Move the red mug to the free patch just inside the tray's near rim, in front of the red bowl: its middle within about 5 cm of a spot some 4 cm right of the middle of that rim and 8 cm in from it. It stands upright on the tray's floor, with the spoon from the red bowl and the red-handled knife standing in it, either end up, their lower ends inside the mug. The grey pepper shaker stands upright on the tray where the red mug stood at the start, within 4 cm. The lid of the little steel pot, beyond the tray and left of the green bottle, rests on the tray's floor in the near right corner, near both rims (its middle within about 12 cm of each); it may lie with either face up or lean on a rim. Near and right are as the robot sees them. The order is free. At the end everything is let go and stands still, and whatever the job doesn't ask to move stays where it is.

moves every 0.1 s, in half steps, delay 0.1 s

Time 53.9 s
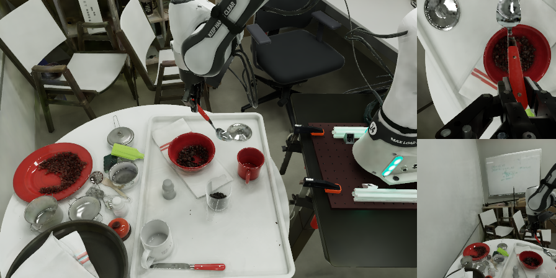C548 R493664431502600504460504409018e570521392

R631480491513580525490
R627484491514576523490
R614486492513570520490
R600486492510564521490
R578486493509554520490
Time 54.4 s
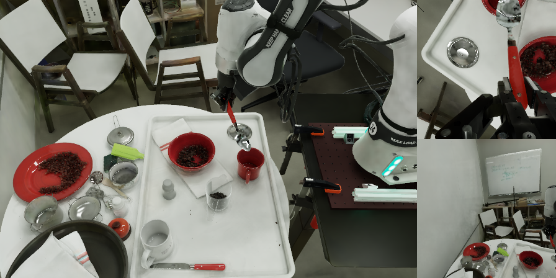C548 R517663431497599514423507436018e584512389

R561486494506546520490
R539486494504536517490
R524486496502528515490
R504486500500520514490
R492486505499514513490
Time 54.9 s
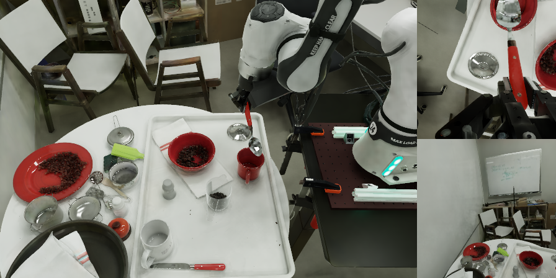C548 R530663429496598520411506454018e591509388

R486486508500510512490
R484486511500508512490
R481486512500508512490
R482486510498506511490
R486488508499506509490
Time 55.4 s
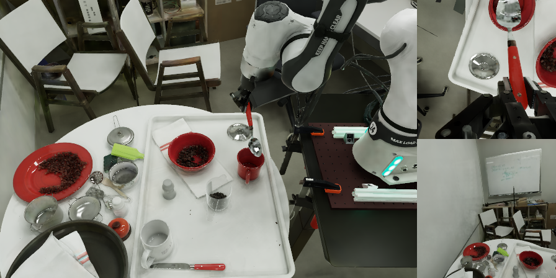C548 R530662429494598520410504457018e592509388

R490492505500504504490
R493496503
hold
hold
hold
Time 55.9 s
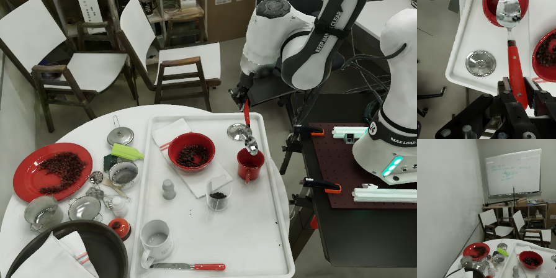C548 R529661430492598520409500459018e592509389

hold
R500524500
R499546497
R504570500
R512590510503498495490
R516600512503496492490
R516606512503496492490
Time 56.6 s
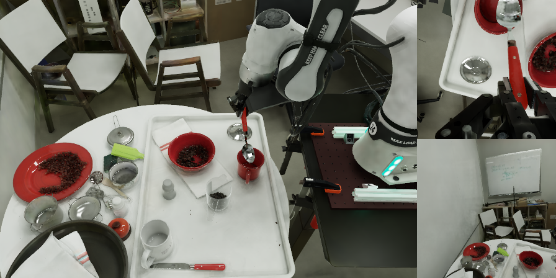C548 R528668427490598518408498460018e585512388

R510598511502496494490
R506592509502496494490
R506580506502498494490
R504570505
R505558503
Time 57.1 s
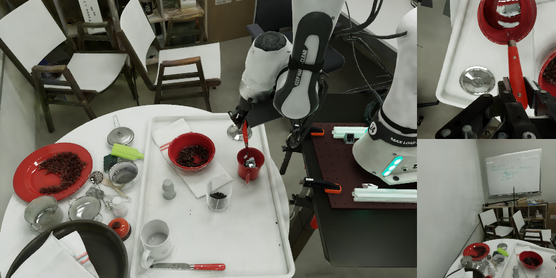C548 R529681427491598518409499459018e571520391

R506552502
R508540503
R508532503
R507524504
R508520503
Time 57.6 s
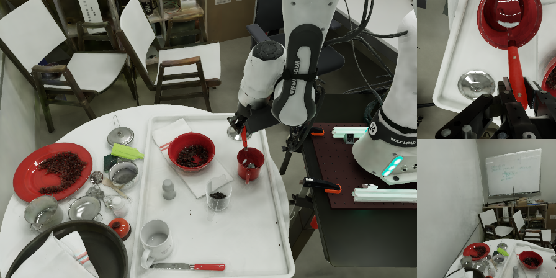C548 R529686427491598519409500459018e566524392

R508520503
R509520501
R508518503
R505514503
R501508503
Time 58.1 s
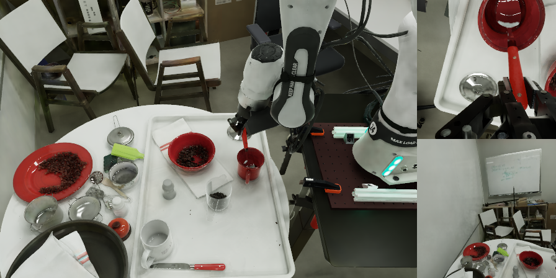C548 R529688427493598519408501460018e564526392

hold
hold
R500496500
R500496500
R503496499
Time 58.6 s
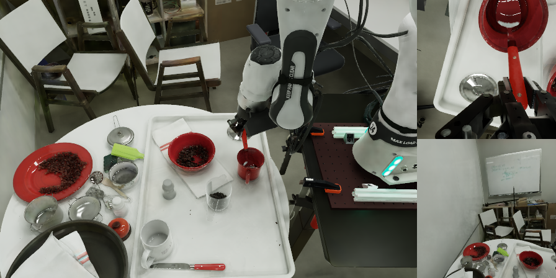C548 R529689428493598519409501459018e563527392

R503496499
R503496499
R501496498
R501496498
R501496498
R501496498
R501496498
R501496498
R501496498
R501496498
R503496499
R503496499
R504498498
R503498499
R503500499
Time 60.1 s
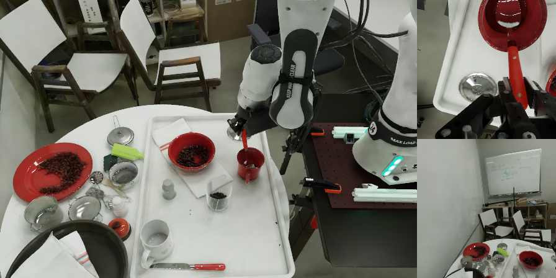C548 R529688428492598519409501459018e563526392

hold
hold
hold
R500500500500500500518
R500500500500500500518
R500500500500500500518
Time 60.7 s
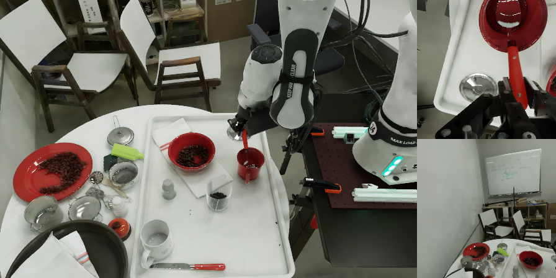C548 R529688428493598519409501459021e564526392

R500500500500500500510
hold
hold
hold
hold
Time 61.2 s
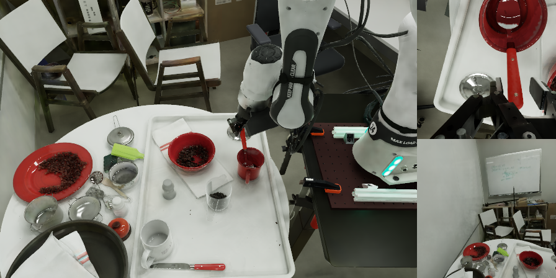C548 R529688428493598519409501459036e564526392

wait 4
R503470495
R505442489
R498418451498496499500
R490404411497492498500
R477430362494472494500
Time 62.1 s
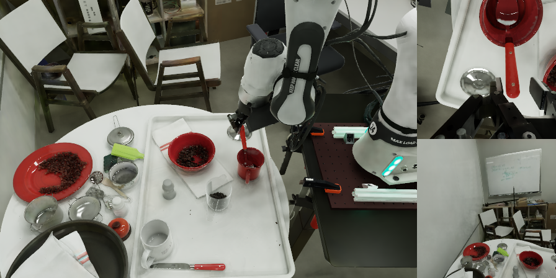C548 R529682427492598520409501459036e569522389

R468464330491456492500
R466498322492442490500
R462518333494436487500
R456528342494430487500
R445532341497428486500
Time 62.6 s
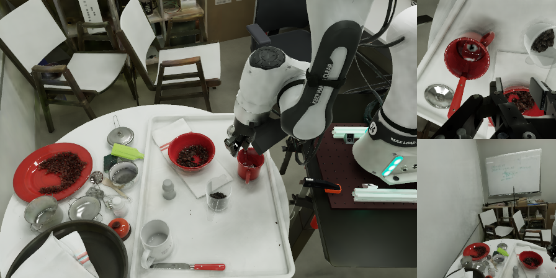C548 R523676395491599512426501433036e579516378

R439536343497428486500
R436544343497428486500
R438550344497428486500
R438554344497428486500
R441562354497434486500
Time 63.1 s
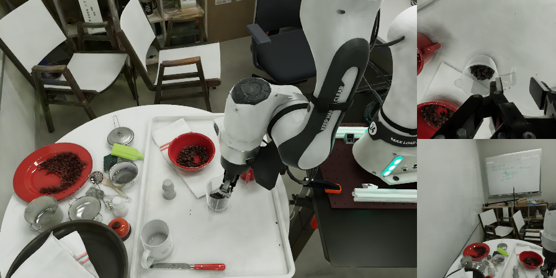C548 R515678363493600503465501406036e576519373

R443566359499440487500
R448580377499454490500
R453592392499466490500
R462600414501478491500
R470602429502488494500
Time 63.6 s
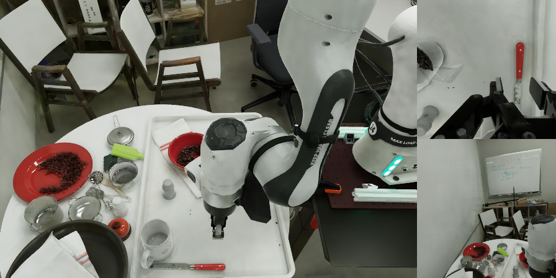C548 R507685339498600499496499400036e567527367

R477592447503494495500
R482578458504496498500
R487558473
R489542484
R492532490
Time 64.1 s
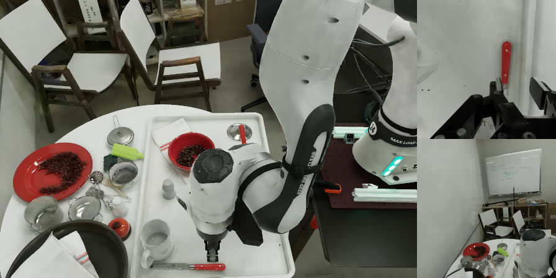C548 R504694331499600499501499400036e560536362

R493528496
R496528495
R498526496
R498522496
R499512497
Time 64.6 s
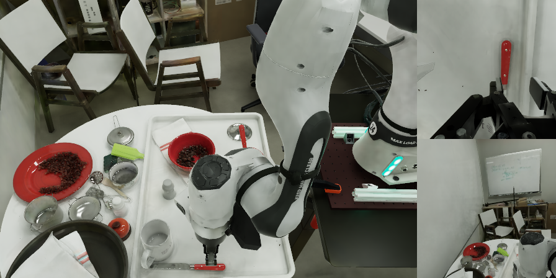C548 R503697330500600500501500400036e559539361

R498504499
hold
R499494502
R502494501
R503494502
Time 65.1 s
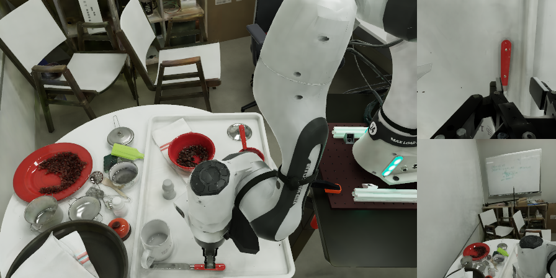C548 R503699330499600500501500400036e558540360

R503494502
R503494502
R503494502
R503494502
R503494502
R503494502
R503494502
R503496502
R505496503
R505498503
R503500502
hold
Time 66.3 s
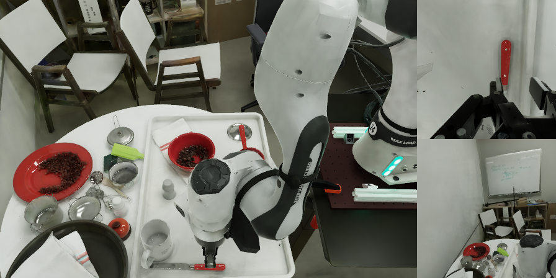C548 R503698330499600500501500400036e558540360

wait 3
R497530501
R496562500
R494590501
R489612498
R482612495499500502495
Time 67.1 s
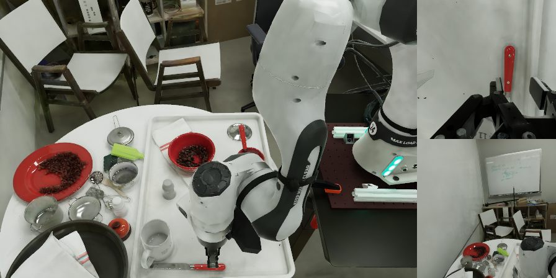C548 R505703331501600501500501400036e557542359

R477606492498500503495
R474586488
R474570488
R476556489
R478546490
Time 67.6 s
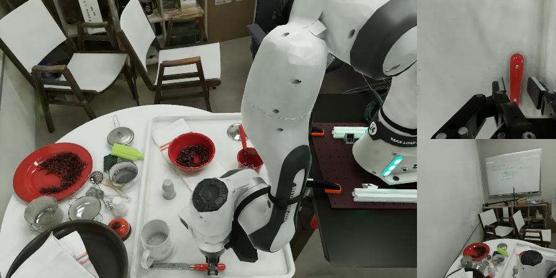C548 R505716332502600501500501400031e552553357

R479538492
R481530493
R484526492
R484524492
R485524493
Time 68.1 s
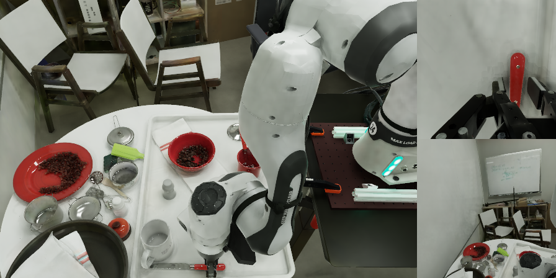C548 R504718331502600501500501400031e551556357

R485524493
R489522495
R490518496
R495510497
R497502498
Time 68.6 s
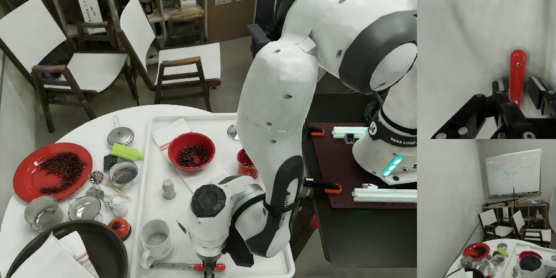C548 R503721331500600500500500400031e550558356

hold
R500494500
R502494501
R503494502
R503496502
R503496502
R503496502
R503496502
R504496500
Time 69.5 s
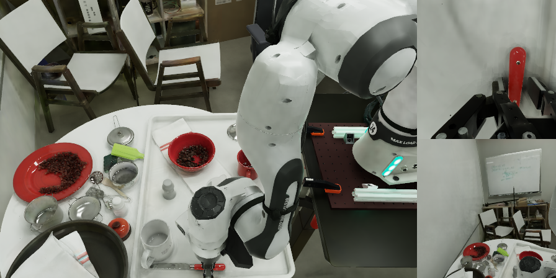C548 R502721330499600500500500400031e550559356

R504496500
R504496500
R504496500
R504496500
R504496500
R504496500
R503496502
R502496501
hold
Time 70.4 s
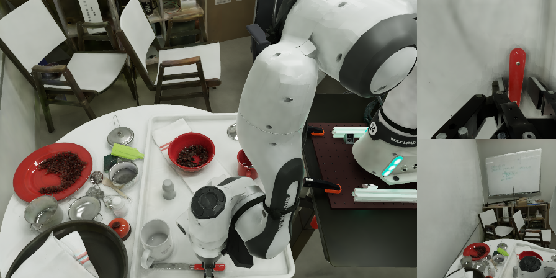C548 R502721330500600500500500400031e550559356

hold
hold
hold
hold
R500502500500500500470
R500502500500500500470
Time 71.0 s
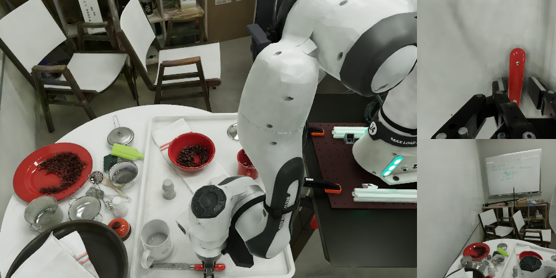C548 R502721331500600500500500400029e550558356

R500502500500500500472
R500502500500500500482
R500502500500500500485
R500502500500500500485
R500502500500500500485
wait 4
R524490499
R550480499
R573444497501500498490
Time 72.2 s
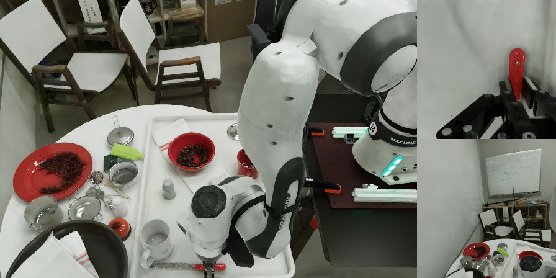C548 R503721331500600500500500400015e551557356

R584408494
R579360496499502497490
R571324500498502496490
R572314539500496488490
R577318577504490479490
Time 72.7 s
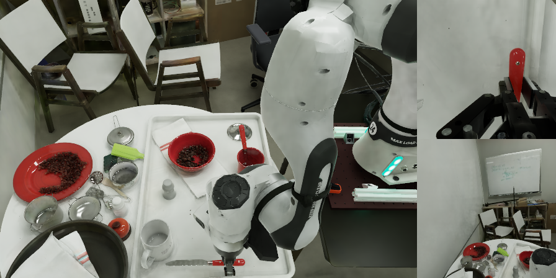C548 R516706329503600501503501400015e558543357

R575348624505482470490
R568376654505474465490
R563398668505470463490
R561412669506468461490
R558418662508468462490
